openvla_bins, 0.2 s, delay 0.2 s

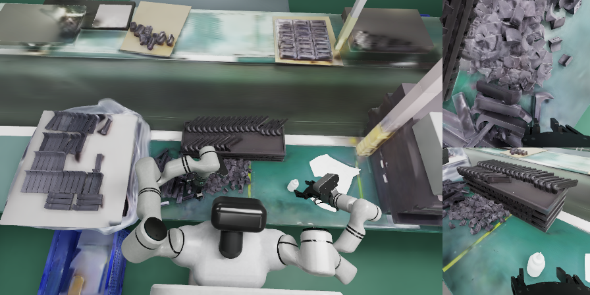R 354 175 1184, -39 -10 91, 79 -54 28, 64. L -119 200 1209, -24 52 82, 38 83 -41, 27. Camera 1233, 1 -46 -89

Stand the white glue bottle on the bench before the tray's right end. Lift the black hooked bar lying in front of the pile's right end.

127 127 132 128 128 128 255 128 129 132 127 129 130 106
